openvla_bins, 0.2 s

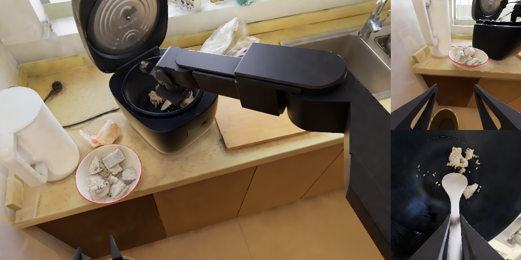R -45 -91 797, 5 33 94, 50 -82 27, 16. L -227 268 643, -33 -62 71, 94 -28 19, 71. Camera 773, 0 -56 -83

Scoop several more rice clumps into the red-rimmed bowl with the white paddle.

134 120 135 137 131 92 0 128 128 128 128 128 128 180
